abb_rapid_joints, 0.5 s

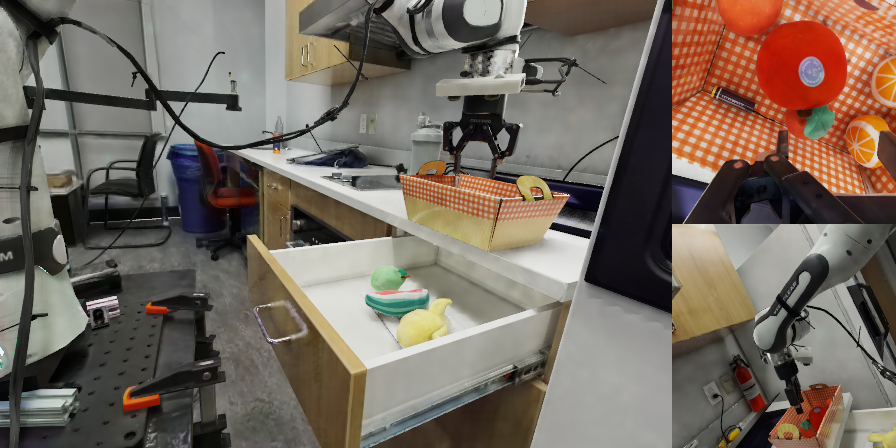R joints 12 35 -12 -80 11 119 -33, 737 50 319, 8 4 -100, -51 86 0, 67. Camera 220 -471 388, 37 89 -27, 93 -37 5
MoveAbsJ [12.4,35.2,-12.3,-80.0,10.9,119.0,-32.7], vmax, fine, tool0;
g_MoveTo 67.5;

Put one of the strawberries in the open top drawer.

MoveAbsJ [13.0,42.1,-13.0,-73.4,9.9,117.9,-30.1], vmax, fine, tool0;
g_MoveTo 66.9;
